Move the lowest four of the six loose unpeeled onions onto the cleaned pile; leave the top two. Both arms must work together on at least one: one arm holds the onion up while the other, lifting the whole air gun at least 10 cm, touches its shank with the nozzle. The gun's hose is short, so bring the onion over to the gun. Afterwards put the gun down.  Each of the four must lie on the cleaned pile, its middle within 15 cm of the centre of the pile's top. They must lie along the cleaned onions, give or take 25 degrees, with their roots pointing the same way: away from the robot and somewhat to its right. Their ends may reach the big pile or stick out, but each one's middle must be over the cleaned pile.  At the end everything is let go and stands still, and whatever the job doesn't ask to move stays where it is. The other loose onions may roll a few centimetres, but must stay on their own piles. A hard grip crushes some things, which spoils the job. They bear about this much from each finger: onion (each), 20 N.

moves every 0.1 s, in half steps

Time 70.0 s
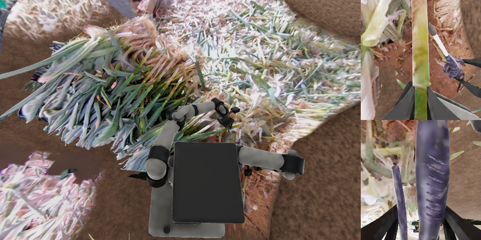C563 R600815349494588546401501485047e609690301 L582787386549585480547455424012e495711359

R498494514
R497494514
R499496508
R500498506
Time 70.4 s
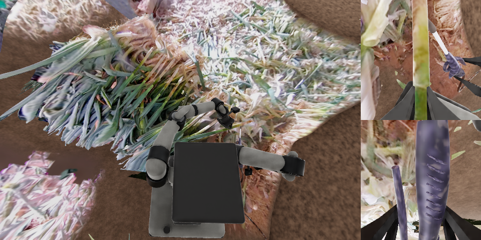C563 R601815349494589546401502485047e609690299 L582787386549585480547455424012e495711359

R498498506
R498498506
R498498504
R498498504
R498498504
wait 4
R503508499497500501490e504506502
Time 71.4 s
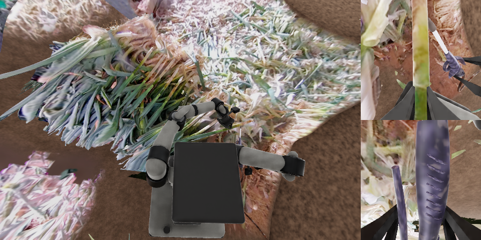C563 R601815350494588546401501485047e610691300 L582787386549585480547455424012e495711359

R513528494494500500490e510522506
R531558487488500497490e521544511
R546588478481502494490e528568516
R552614467474504494490e531590519
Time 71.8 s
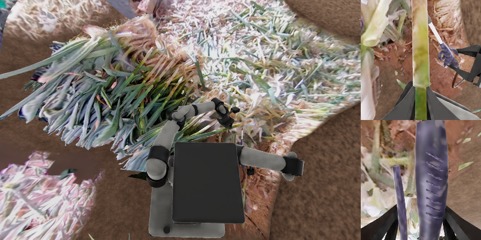C563 R608826350496592539401503484047e614701302 L582787386549585480547455424011e495711359

R546628467474504496490e529606520
R543638463473508498490e522618520
R534644458472512499490e513626516
R523644449472516499490e504628512
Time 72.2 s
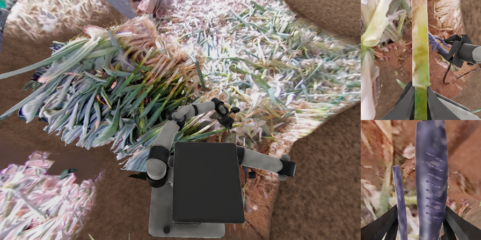C563 R619852346501597524401504490047e617723306 L582787386549585480547455424012e495711359

R508640438471520501490e493626506
R496632425468520504490e484618502
R486614423470520505490e477604497
R477592428474520505490e476584497
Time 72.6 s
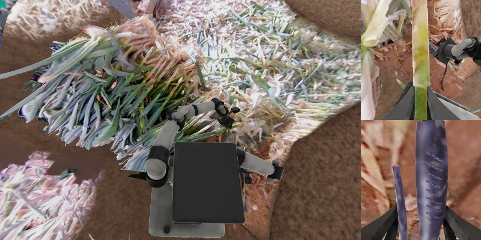C563 R619875337502600507400501504047e615744307 L582787386549585480547455424012e495711359

R476570436479516504490e478562495
R485544451486508503490e486538497
R493520469493504501490e493516495
R503506477
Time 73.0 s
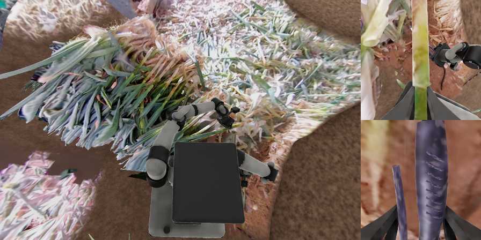C563 R616882332499600501400499510047e612752306 L582787386549585480547455424012e495711359

R506504479
R505504478
R505504478
R506502481
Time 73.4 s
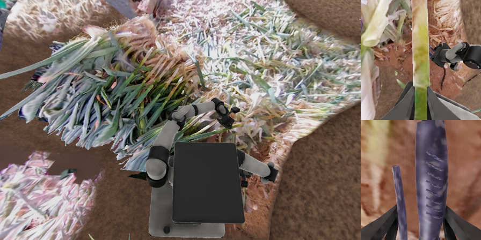C563 R616883331499600501400499510047e612752306 L582787386549585480547455424012e495711359

R503502486
R503500493
R502500496
hold
L486500507501498503500e493494501
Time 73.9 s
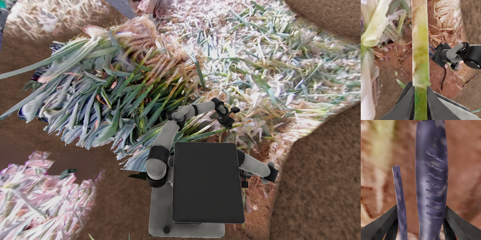C563 R616883330499600500401500510047e612752306 L582787385549585480547455424012e494710359

L450500523507496509500e471480503
L397500542514490519500e443458503
L339498566519480527500e412436499
L307484571518472529500e396418486
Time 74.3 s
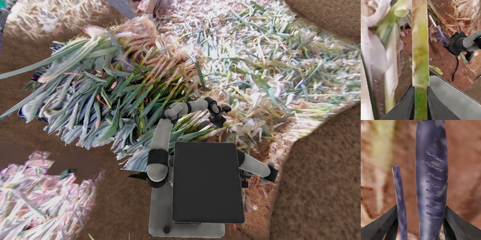C563 R616883330500600500401500510047e612752306 L562787389539591487556465425012e483702359

L304470552517468528500e395412471
L319464532514468525500e405416457
L355464517510472517500e425432457
L407474512507480509500e451456467
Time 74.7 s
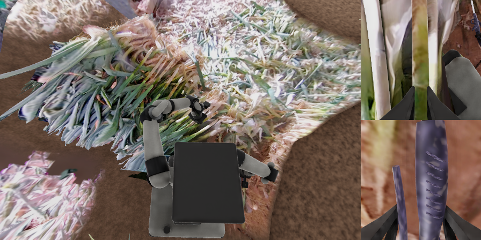C563 R616883330500600500401500510047e612752306 L531781393527596498573478436012e467688353

L457486511505490504500e478480485
L485498509
L494502504
L493502506
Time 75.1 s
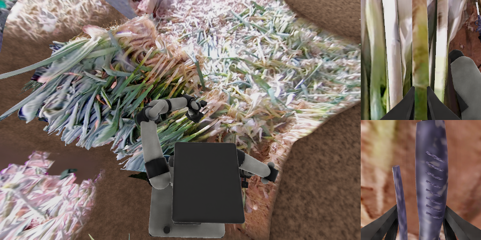C563 R616883330500600500401500510047e612752306 L528780394526596500575480438012e465686351

L493502506
L493502506
L494502504
L497502503
hold
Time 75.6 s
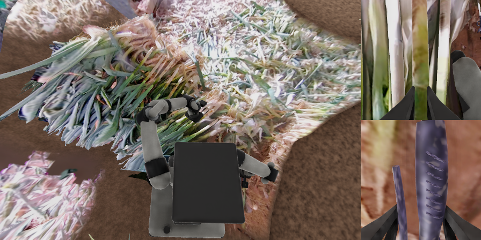C563 R616883330500600500401500510047e612752306 L527780394526597501576480438012e465686351

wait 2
R500504500 L500502500
R498506499 L501506498
R496508498 L503508497
R495508502 L505510493e514494497
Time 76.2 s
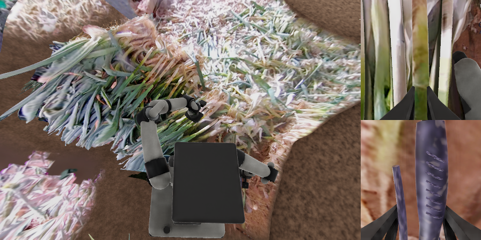C563 R617883329500600499401500511047e612752306 L527781394525597502576481438012e465686351

R495510502500498500490 L507512492e517492496
R495508502 L507506492
R496506505 L512502498
R496506505 L508504497
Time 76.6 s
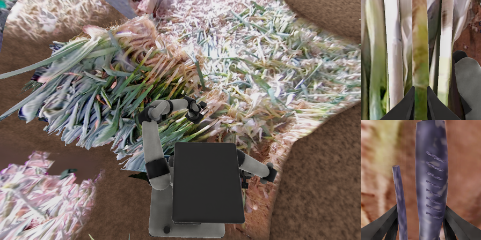C563 R617885329501600498401501510047e612754306 L527782393525597502576482438012e467686351

R496508505 L507508494
R494508504 L506510491
R497508503 L507510492
R497508503 L506510491
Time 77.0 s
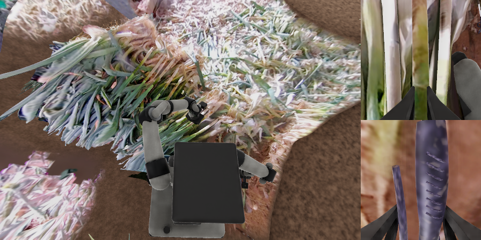C563 R617886329501600498401501510047e611755306 L528783393525597502576481438012e467686351

R500500500 L500500500
R500500500 L500500500
R496502500
R495502502
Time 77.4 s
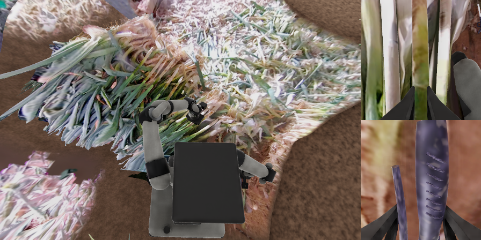C563 R617886329501600498401501510047e611755306 L528783393525597502576481438012e467686351

R496500505500500500522 L501502498500500500514
R496500505500500500522 L501502498500500500509
R497500503500500500520
hold
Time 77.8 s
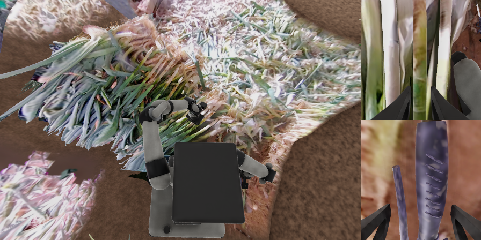C563 R617886328501600498401501510067e611755306 L528783393525597502576481438022e467686351

hold
hold
hold
R500462500 L498478499
R500424500 L496456498
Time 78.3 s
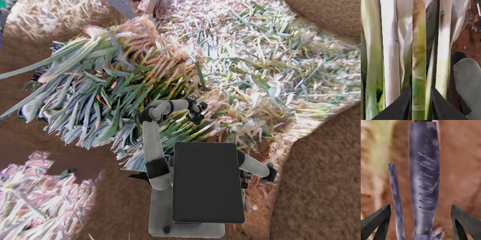C563 R615882328499600498401499510067e613751306 L529782392525597502576482437022e466686351

R511392505 L496436498499500497510
R522380509 L485430505500498500510
R518422509 L486458503500498500507
R514472508 L490494498e488500497
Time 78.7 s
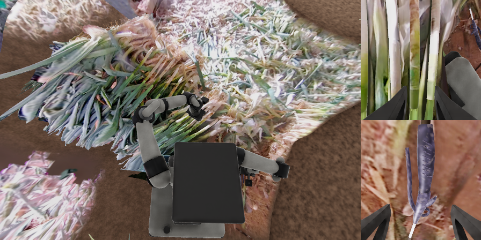C563 R617864329500600498400501509067e617733306 L528770393526597503576482437031e459686351

L490512494e504492495
R497504497 L499502497e507490494
R499502497
R499502497
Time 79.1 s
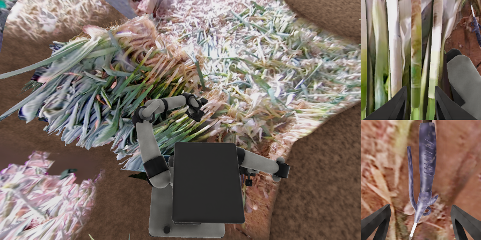C563 R618864330501600498400501510067e617733306 L527771393525597502576481438031e459686351

hold
hold
hold
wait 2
L498500510503500499500e499502502
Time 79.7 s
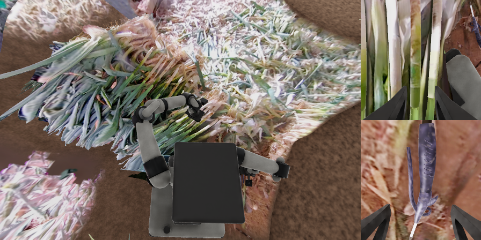C563 R617864329501600498400501510067e617733306 L527771392526597502576481438031e459687351

L492500540507498499500e498508506
L480500580514496497500e497516512
L469502615519492495500e498526516
L451506631521490496500e496532520
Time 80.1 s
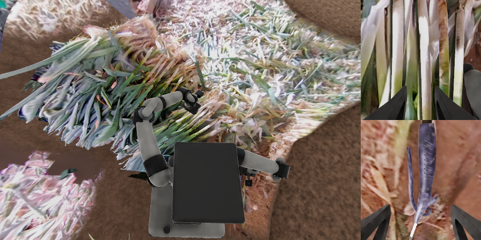C563 R617864329501600498400501510067e617733306 L521771411527595514578487439031e459689353

L432510641522488498500e495538522
L413516635521488502500e497540523
L396526624516486504500e498542521
L384532606512484507500e498542521
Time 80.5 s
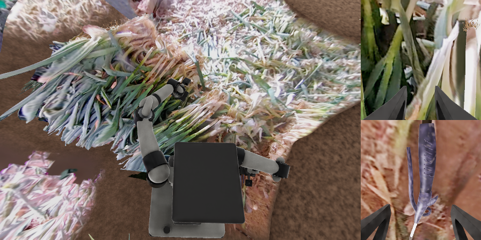C563 R617864329501600498400501510067e617733306 L501774439522592531584498445031e458697356

L383536582507484509500e497540518
L397536557503486510500e498534514
L418532536501490507500e500526511
L455522516498494504500e500516506
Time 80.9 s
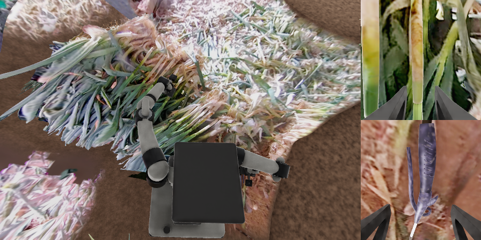C563 R617864329501600498400501510067e617733306 L480780450513593535588506453031e457702359

L486510507e501508503
L506502502
L509502499
L504502500
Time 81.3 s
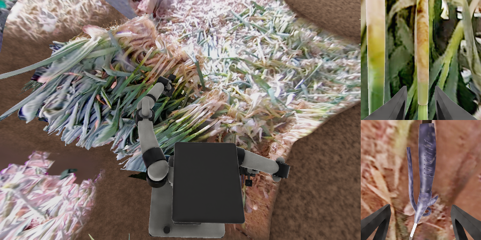C563 R617864329501600498400501510067e617733306 L480780451513593536588506453031e458703359

hold
hold
hold
hold
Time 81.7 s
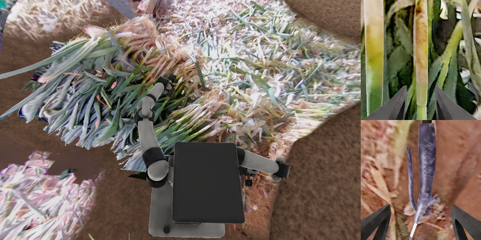C563 R617864329501600498400501510067e617733306 L480780450513593535588505454031e458704360

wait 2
L504520506503500499500
L508536512503498497500
L509540510
L508530512
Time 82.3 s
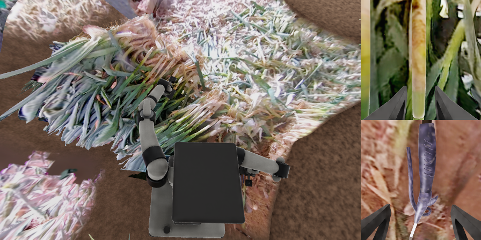C563 R617864329501600498400501510067e617733306 L481787451514593535589504454031e459707361

L507520516
L507516514
L510514508
L508514507
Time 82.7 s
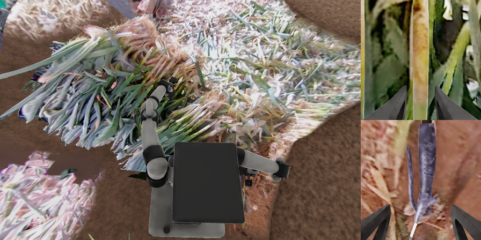C563 R617864329501600498400501510067e617733306 L481790453513593536589505455031e462710362

L505510509
L505510509
L507512509
L506510507
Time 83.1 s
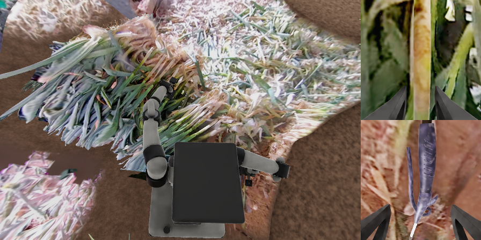C563 R617864329501600498400501510067e617733306 L482793454513592536589505455031e464711363

L507504505503500497495
L505498504503500497495
L503498503503500499492
L501498503502500501492
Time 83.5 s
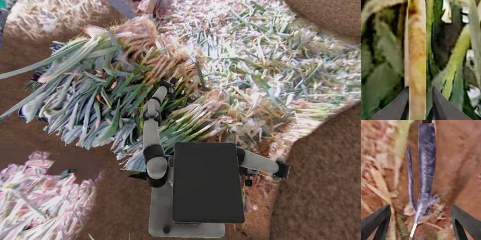C563 R617864329501600498400501510067e617733306 L483793454514592536589504454023e464712363

L503498503502500501492
L501498503503500499492
L499498502502500501492
L502498501500502500493
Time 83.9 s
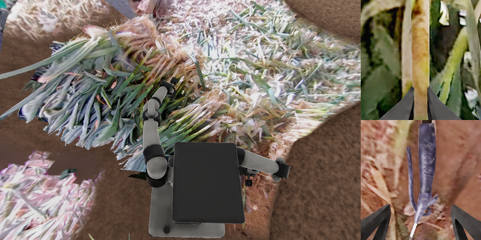C563 R617864329501600498400501510067e617733306 L484793455515592537589504454012e464712363

L496500500499500502495
L494500500
hold
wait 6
L497476501
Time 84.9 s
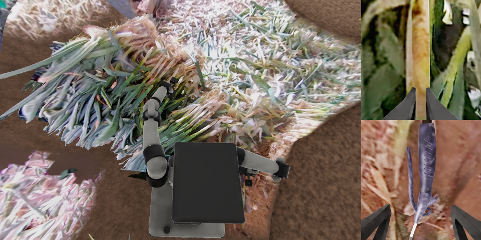C563 R617864329501600498400501510067e617733306 L483793455514592537589504455010e464711363

L497452503
L521428476496504500500
L543418446492508499500
L543436437491508501500
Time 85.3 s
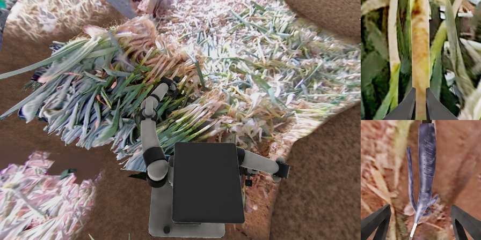C563 R617864329501600498400501510067e617733306 L489781447516594531587501451010e461704360

L529452445491506501500
L520466445491504501500
L523474443492504499500
L531480439492506499500
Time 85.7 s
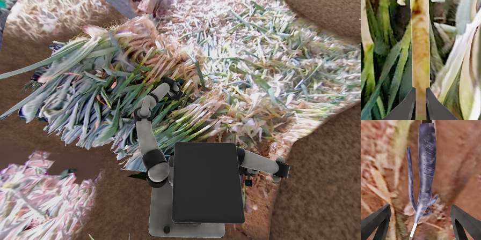C563 R617864329501600498400501510067e617733306 L495776435517596523585498447010e456698357

L532486437491506501500
L530490437491506501500
L532492437492506499500
L532496437494506500500e508462480
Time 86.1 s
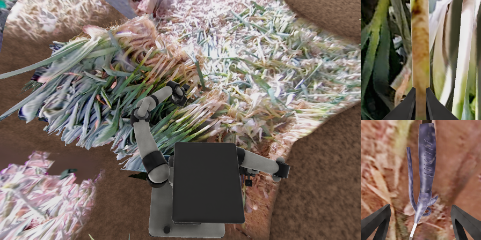C563 R617864329501600498400501510067e617733306 L501776421517597515583494444010e454694354

L535502441494504500500e521462480
L543500446494506500500
L554498451494508498500
L536504465496506498500
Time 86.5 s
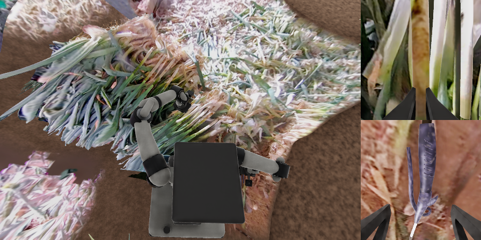C563 R617864329501600498400501510067e617733306 L507777410517598508580491441010e457690352

L522510477496502498500e524484495
L523512479496502498500e528484494
L529508482
L535504484498504495500
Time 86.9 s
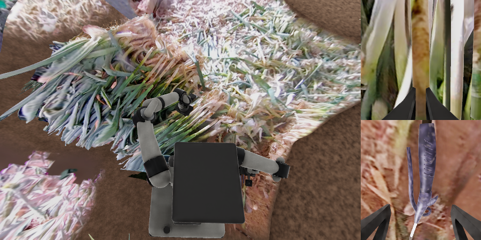C563 R617864329501600498400501510067e617733306 L510779406518598506580489441010e460688351

L521508485
L514510486496502498500e518494499
L516510487e520492497
L521504491
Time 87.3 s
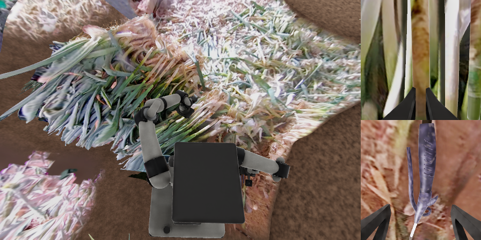C563 R617864329501600498400501510067e617733306 L512782403517598503579488440010e462688351

L522498494499502497500
L516502492
L511502494
L508500497
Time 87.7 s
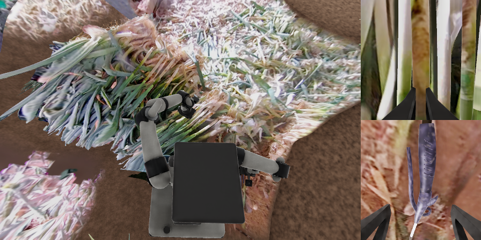C563 R617864329501600498400501510067e617733306 L514782403518598503578487439010e463687352

L506500496
L506500496
L505500498
L505500498
L504500500
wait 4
L503506497
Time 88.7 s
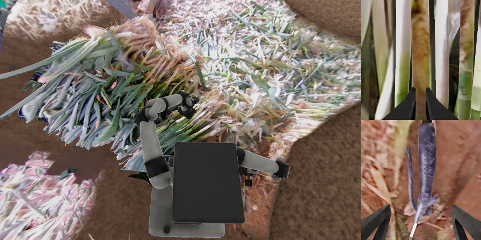C563 R617864329501600498400501510067e617733306 L515782402518598502578487439010e464688352

L506510496
L508512497
L506516496
L503518497
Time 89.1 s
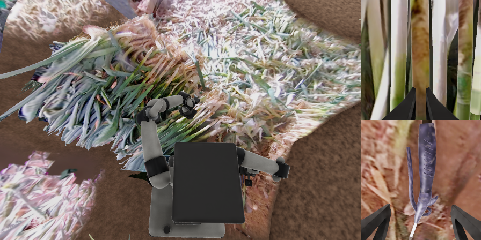C563 R617864329501600498400501510067e617733306 L516784402518598503578487439010e464688352

L503518499
L500500500
L500500500
hold
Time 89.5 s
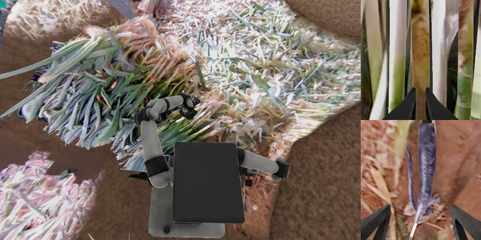C563 R617864329501600498400501510067e617733306 L516785402519598503578487439010e464689353

hold
L501500498500500500512
L500500500500500500512
L498502499500500500508
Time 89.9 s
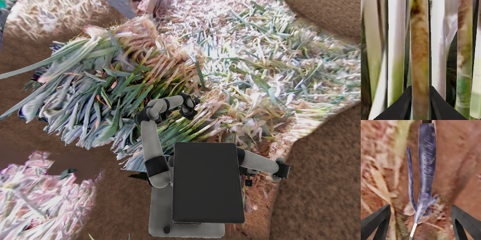C563 R617864329501600498400501510067e617733306 L517785402519598503578487439020e464689352

L500500500
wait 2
L496478500
L494456500
L496436498500500500512
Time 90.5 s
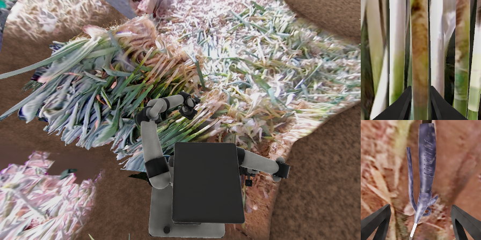C563 R617864329501600498400501510067e617733306 L516780401517598502578488439023e464687351

L497426503501500498512
L497452501501500498507
L500480500e505484489
L502498494e506494496
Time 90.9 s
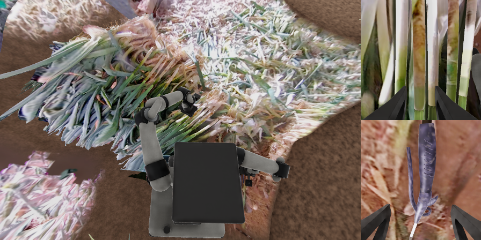C563 R617864329501600498400501510067e617733306 L515773402518598503578487439031e464682348

hold
L504498500
hold
L499500513501498498500e499502502
L486502544508494497500e500508506
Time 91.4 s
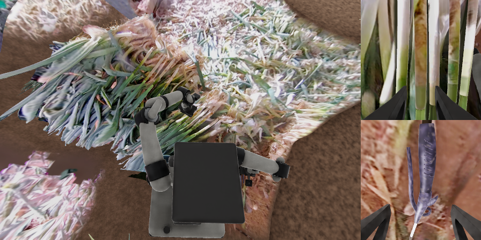C563 R617864329501600498400501510067e617733306 L515772403519598504579487440031e464683348

L465504585517490496500e500516511
L443508619523488496500e500524517
L418510637525486497500e500532522
L402508641528486501500e501536524
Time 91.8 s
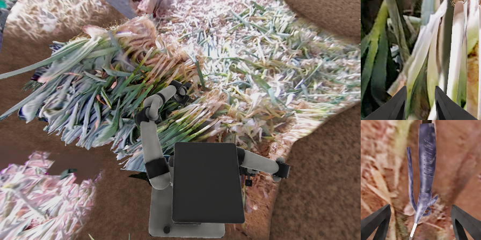C563 R617864329501600498400501510067e617733306 L502772429520595523584495446031e464687351

L387506635528488505500e502538522
L383504619526490506500e502538522
L385502598520492508500e501536520
L396500575518496509500e500532515
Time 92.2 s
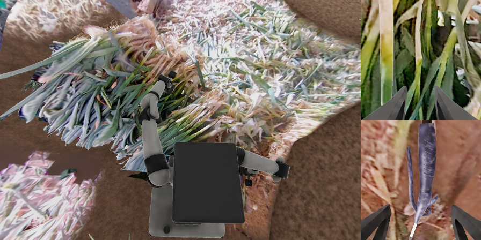C563 R617864329501600498400501510067e617733306 L478771452513590541587509452031e465694355

L421500552512498507500e502524512
L455500527507500505500e503516508
L485504509e503508503
L500504500
